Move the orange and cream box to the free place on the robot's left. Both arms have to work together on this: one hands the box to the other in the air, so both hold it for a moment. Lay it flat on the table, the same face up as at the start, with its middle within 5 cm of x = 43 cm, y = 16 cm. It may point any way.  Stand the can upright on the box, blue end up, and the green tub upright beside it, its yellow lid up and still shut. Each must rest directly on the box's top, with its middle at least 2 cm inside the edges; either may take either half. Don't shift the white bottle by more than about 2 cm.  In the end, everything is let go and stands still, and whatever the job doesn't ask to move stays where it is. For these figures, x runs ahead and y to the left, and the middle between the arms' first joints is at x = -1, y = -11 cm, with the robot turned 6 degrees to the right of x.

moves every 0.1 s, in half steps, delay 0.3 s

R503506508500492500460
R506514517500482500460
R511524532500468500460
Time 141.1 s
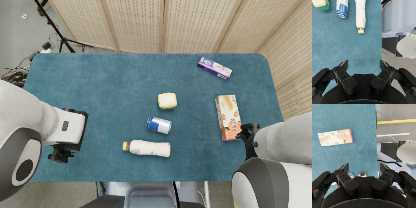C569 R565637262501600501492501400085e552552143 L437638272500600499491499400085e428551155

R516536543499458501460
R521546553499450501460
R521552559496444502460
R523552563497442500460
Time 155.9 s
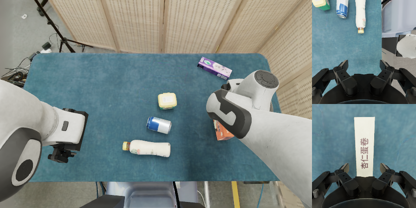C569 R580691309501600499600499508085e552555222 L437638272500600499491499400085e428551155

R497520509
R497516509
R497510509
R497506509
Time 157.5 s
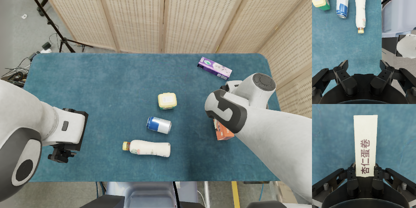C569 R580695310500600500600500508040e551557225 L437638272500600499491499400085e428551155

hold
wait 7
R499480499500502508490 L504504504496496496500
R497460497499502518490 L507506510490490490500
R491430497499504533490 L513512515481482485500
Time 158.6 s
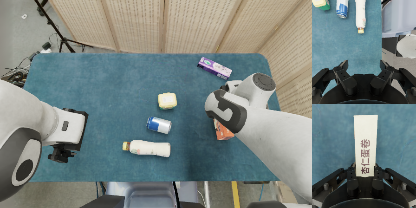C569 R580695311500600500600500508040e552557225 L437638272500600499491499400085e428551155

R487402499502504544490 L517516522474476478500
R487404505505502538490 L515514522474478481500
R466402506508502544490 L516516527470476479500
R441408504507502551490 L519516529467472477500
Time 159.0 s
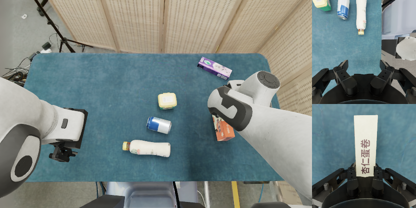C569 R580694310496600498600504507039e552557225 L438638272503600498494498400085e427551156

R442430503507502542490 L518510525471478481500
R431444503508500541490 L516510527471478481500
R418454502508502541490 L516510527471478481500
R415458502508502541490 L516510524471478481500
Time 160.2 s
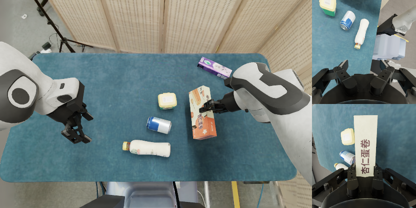C569 R552675308441581498581559501039e558553218 L445645281537588470519461410085e427544189

R416462498508504541490 L515510528471478481500
R415462499508506544490 L516510529470476479500
R412462499509506545490 L518510531470476479500
R419464500509506542490 L515510531473478479500
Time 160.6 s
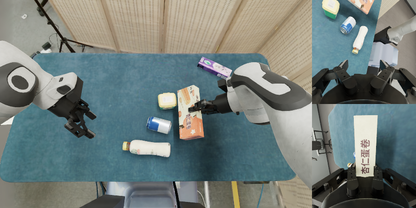C569 R538672307427568500568573500039e558553218 L447647284549580465524449418085e427544199

R417466500509506542490 L513510532471478478500
R414464500508506544490 L515512534470476477500
R419464503508506541490 L513510529471478478500
R419464503508506544490 L513512532470478479500
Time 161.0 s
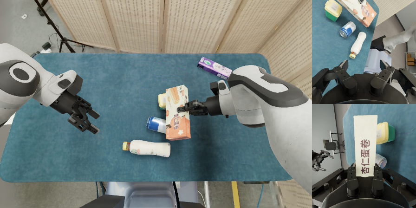C569 R525669306415553501553585498039e557554220 L449649287560570462527437427085e427545208

R417462503509508545490 L513512532470476479500
R424464504509508542490 L513508532473478479500
R421464505509508542490 L513510532471476478500
R418462505508508544490 L513510535470476477500
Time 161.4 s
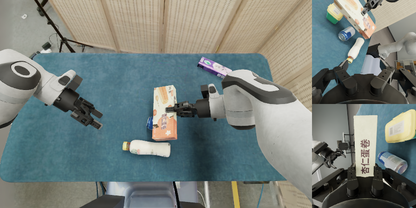C569 R512666305407536502536593497039e556556223 L452651290571559462527426438085e427548216

R431464506509508539490 L512510531473478479500
R438466507509510537490 L512512534470476477500
R444466510508510535490 L514514538467474474500
R465468511508510527490 L516514541463470470500
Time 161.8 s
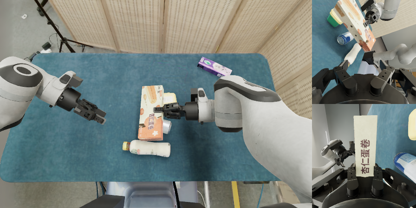C569 R500664304402520504520598497039e555558226 L454652293580548464526418449085e426550223

R483474512507508518490 L516518543461470468500
R499476513509508511490 L516520543461470468500
R507474515509508508490 L515520542463472470500
R507474515509508508490 L511514535470478477500
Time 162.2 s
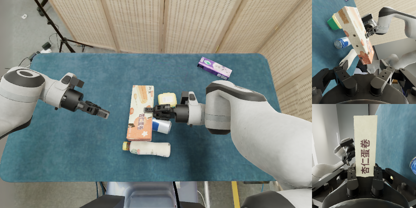C569 R489662303400505505504600496039e554561230 L457654297590532470521408466085e424555231

R506474514509506508490 L509510531476482479500
R503478511509506505490 L508506530478484482500
R502484507506504503490 L509502528478484482500
R499490501 L508502527480486483500
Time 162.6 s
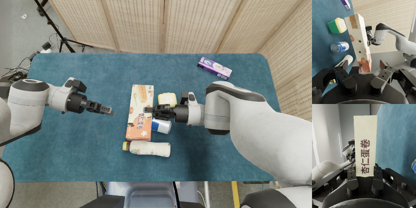C569 R489661304400502507502600497039e554561231 L460657301597516480513402483085e423560238

R499492499 L508504524481486482500
R498494496 L508506521481486482500
R500498497 L506506517484488485500
L505504513487492488500
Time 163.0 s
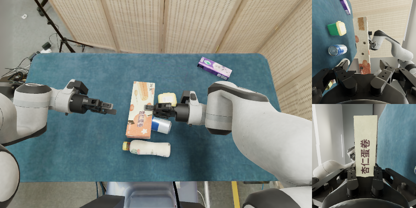C569 R490660305400500509500600500039e555561231 L461658304599508486507401492085e422562241

R501502496 L502500507491496492500
R501504496 L500496506493496493500
R501502499 L500494506494498494500
L500494506494498494500
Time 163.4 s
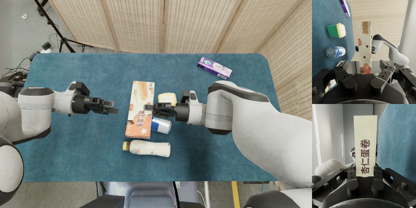C569 R490659305400500509500600500039e555561230 L462660306599503490503400497085e421564243

L499498504496498496500
L499500504
hold
hold
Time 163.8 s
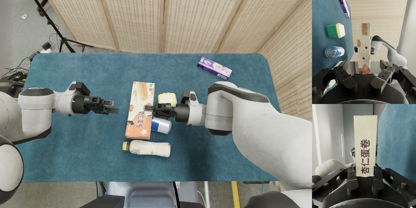C569 R490659304400500509500600500039e555561230 L462659307600501491501400499085e421564244

hold
hold
hold
hold
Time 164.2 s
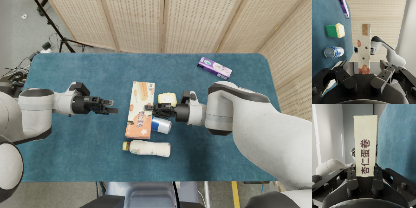C569 R490659305400500509500600500039e555561230 L462659307600500492500400500085e421565244

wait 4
L517502497
L534502496
L558500495
L571502493
L565506490
L559508487
L548506488500496506500
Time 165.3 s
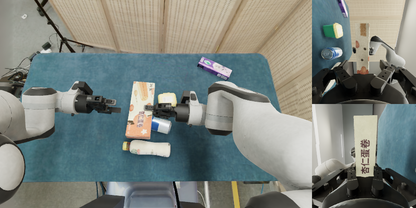C569 R490659305400500509500600500039e555561230 L466658307600498491498400500085e421565244

L538504489500496506500
L532502489502496507500
L529500489502496507500
L527500490502496507500
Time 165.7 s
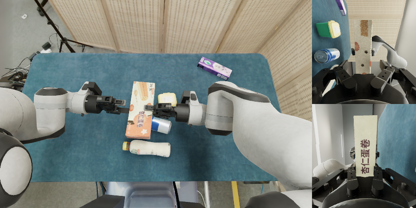C569 R490659305400500509500600500039e555561230 L474659307599497490497400501085e424565245

L527498490502496507500
L525498488502496507500
L525498488502496507500
L520500488503496508500
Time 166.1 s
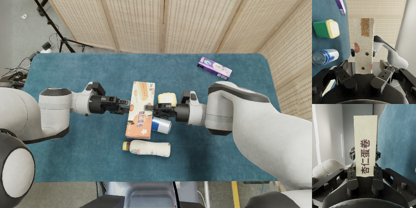C569 R490659305400500509500600500039e555561230 L477659307599497490497400501085e425565245

L514500488503496508500
L508500489503496508460
L507498490502496507460
L507500490502496507460
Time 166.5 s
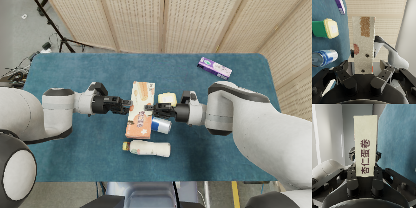C569 R490659305400500509500600500039e555561230 L480659307599496489497400501085e426565245

L507498490502496507460
L504498493502498504460
L501498496501498501460
L499500499501500501460
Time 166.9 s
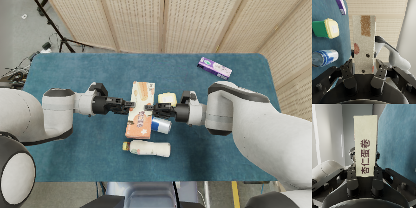C569 R490659305400500509500600500039e555561230 L481659306600498490498400501058e427564244

L497502500500500500461
L497502500500500500461
L499502499500500500461
L500502500
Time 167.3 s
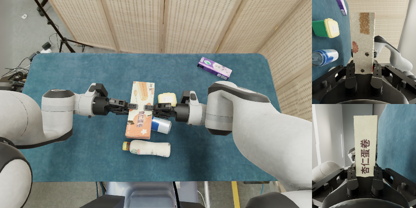C569 R490659305400500509500600500039e555561230 L481659305600500491500400500039e427562242

hold
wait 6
R500502500500500500540
R500502500500500500540
R500502500500500500540
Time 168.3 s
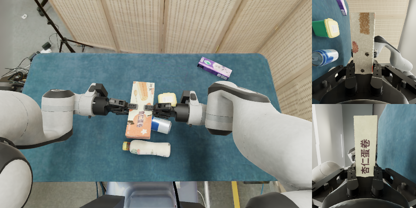C569 R490659305400500509500600500039e555561230 L481659305600500492500400500039e427562242

R500502500500500500538
R500502500500500500529 L499496501
R500502500500500500520 L500496503
R500502500500500500511 L500496503
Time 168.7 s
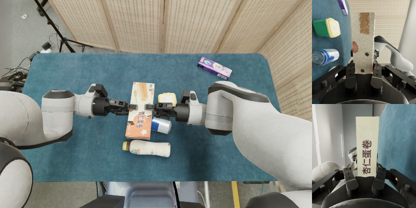C569 R490659305400500509500600500061e555561230 L481659305600501492501400501039e427562242

L500496503
L500496503
L500496503
L500496503
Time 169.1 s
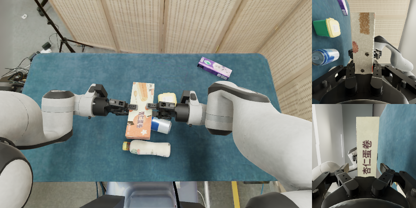C569 R490659305400500509500600500085e555561230 L481660305600501492501400501039e427562242

hold
hold
hold
hold
R521502498 L479502499
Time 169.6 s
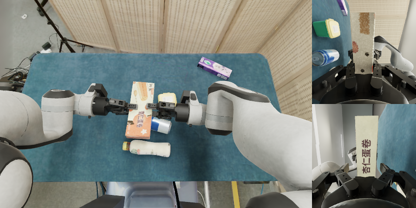C569 R490659305400500509500600500085e555561230 L481659305600501492501400500039e427562242

R545502496 L456506500500502503490
R562504496503494497500 L426516496500502511490
R571504493507490496500 L405524492500502517490
R558500495507488496500 L411524489500502517490
R540500499513484493500 L412530485500504523490
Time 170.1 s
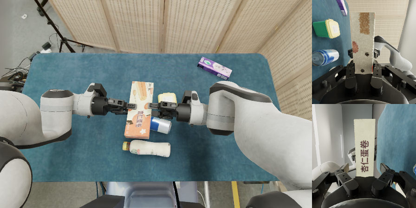C569 R492660305400501509501600500085e556561230 L479659306600501492501400500039e426562242

R524502501517480488500 L418536479502504530490
R513504501520476488500 L423540479502506532490
R509508505522474485500 L420542476502504538490
R507512507525472482500 L416542475504504540490
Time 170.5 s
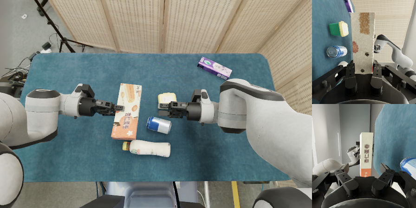C569 R502660305400506506506600503085e558561230 L466663304599509491509400500039e423562241

R506516508525474482500 L417538473504502540490
R504518510525474480500 L415536474504502540490
R503520511525472480500 L415538471504502542490
R502520510525472480500 L419536469504502540490
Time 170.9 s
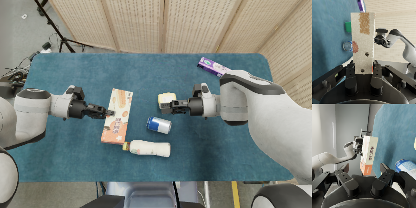C569 R504661306401513496513598512085e558561231 L455670302596525489525403499039e422561240

R503520511526472478500 L419538466502502541490
R505522513526472478500 L417538465502500541490
R505520513525474480500 L426534468502500538490
R506520514526470478500 L433538469501500534490
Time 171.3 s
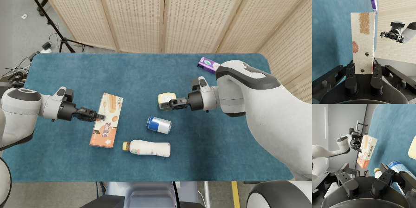C569 R504662308403522488519596522085e558562232 L444676300591540487540408497039e421560238

R509522517531466474500 L437542470502500532490
R510524518533464471500 L454546476501500525490
R510524521533462471500 L470548479500500520490
R509522522533462471500 L484544485502500513490
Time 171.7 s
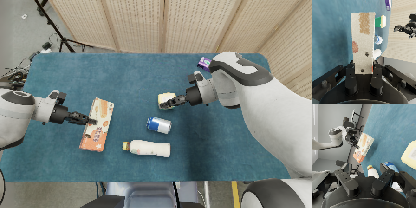C569 R505665310409536479527589537085e556563233 L431683296582556487556417495039e421558236

R509524522533460471500 L490546487502502510490
R512524522536460471500 L493540490502502507490
R512524522535460470500 L494536494502500507490
R513524521533460471500 L496528499
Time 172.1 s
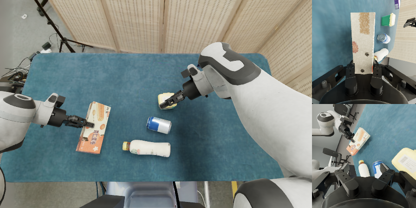C569 R506667312419551472531579552085e554564234 L427688294578562487562421496039e421559236

R515522522533460471500 L497522503
R515520522533460471500 L499516504
R515520522533462471500 L499512504
R515520522533462471500 L499510507
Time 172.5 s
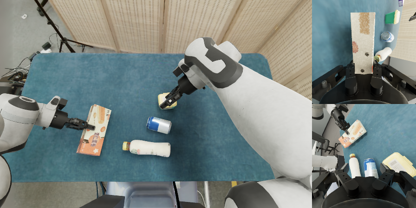C569 R508670316433567468532564570085e550564234 L426693293577563486563422495039e420560239

R516518521532460470500 L499508507
R516514518532460470500 L499508507
R516510518532460470500 L499508507
R516508518532460470500 L499506504
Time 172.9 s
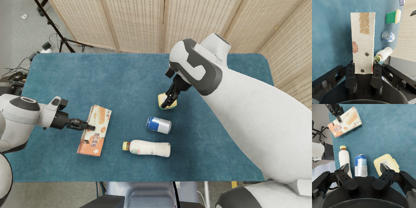C569 R509674319450581470527547584085e547564233 L426694292576563485563422495039e421561239

R519506515532460470500 L500504500
R519506512531462471500
R520506505529464473500
R518504498522472480500
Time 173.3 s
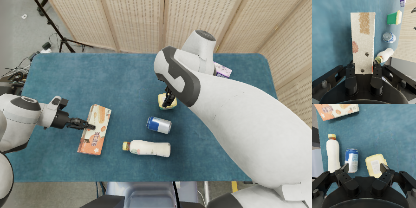C569 R510677324469592477517530594085e543564232 L426695294576564487564423495039e421561239

R520502494519472483500
R521500495518472481500
R521500495518474481500
R517500494517476483500
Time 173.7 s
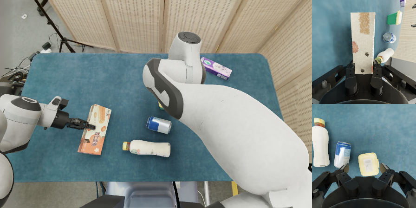C569 R511680328486598488504513599085e539563231 L426695294576564487564423494039e421561239

R515500493517478483500
R514496488511482488500
R514494486507488493500
R514490483503492497500
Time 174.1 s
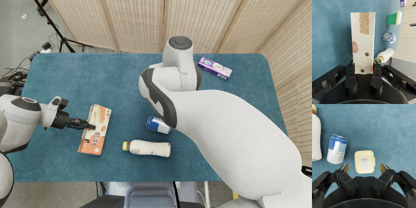C569 R513681330495600495496505600085e538563230 L426695294576564488564423495039e421561239

R515490484503494497500
R512490484500494497500
R511490483500494497500
R508492486
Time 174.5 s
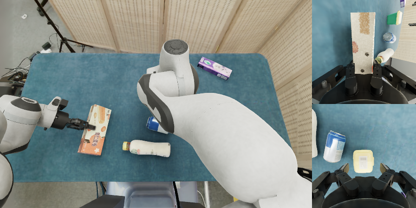C569 R513682331499600499491500600085e537562229 L426695293576564488564424495039e421561239

R505494489
R503496491
hold
hold
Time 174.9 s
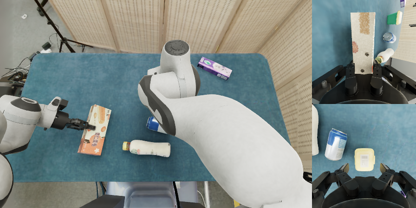C569 R514681329500600500489500599085e537561227 L426695293576564488564424495039e421560239

hold
R499502504
R499502504
R499502504
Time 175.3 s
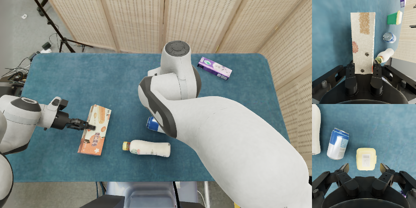C569 R514680328500600500488500599085e538560226 L426695293576564488564424495039e421560239

R499502504
R499502504
R499502504
R499502504
R499502504 L500500500499502499540
R499502504 L500500500499502499540
R499502504 L499500501499500499540
R499502504 L500498503499500499538
R499502504 L502498504500500497529
R499502504 L502498504501500499520
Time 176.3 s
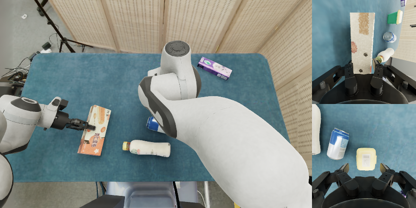C569 R514680328500600500488500599085e537560226 L426695293575565487565424495052e421560239

R499502504 L502498504501500499512
hold
hold
hold
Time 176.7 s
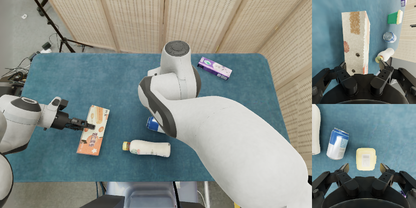C569 R514680328500600500488500599085e537560226 L426695293575565487565424495084e421560239

hold
hold
hold
hold
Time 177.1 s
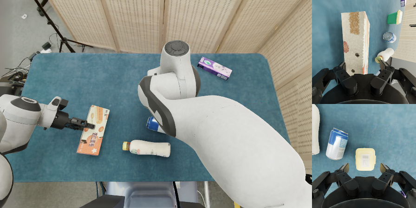C569 R514680329500600500488500599085e537561227 L426695293575564487564424495085e421560239

hold
R503514500 L497508500
R506530503 L493512502
R506552506 L487520502
R507568507500502500500 L482528502
R504570507 L475534503
R502566507 L469534503
R497554506 L462528505
R494544506 L456520505
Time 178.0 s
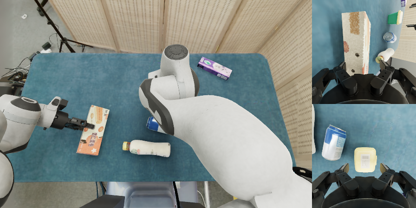C569 R516687329501600500488501599085e536563229 L425696293575565487564424495085e421561240

R493540504 L448506505
R493540504 L438494504
R493544504500502506500 L426476493
R493548504500502506500 L419462483
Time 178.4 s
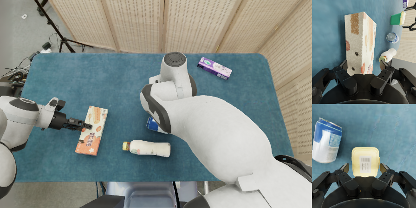C569 R516695329503600499488501599085e535567233 L421699294575565488565424496085e419563242

R493536504500502506500 L439472480
R490530504 L443464467
R490524504 L448458456
R490520504500502506500 L452454452
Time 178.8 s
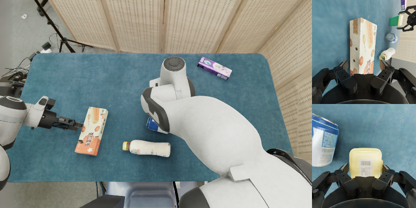C569 R517701329503600499489501599085e534569236 L413695294576564488564423496085e416564242

R490514504 L452452446
R492508503 L458454443
R492504503 L465460444
R492502503503502506500 L473466447
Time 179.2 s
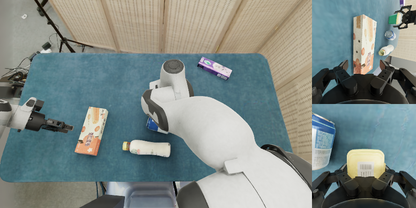C569 R516705329503600499489501599085e534571238 L405690290576564488564423496085e414562239

R492502503503502506500 L484476457
R493502502 L488480461
R496502499 L491484466
L491486466
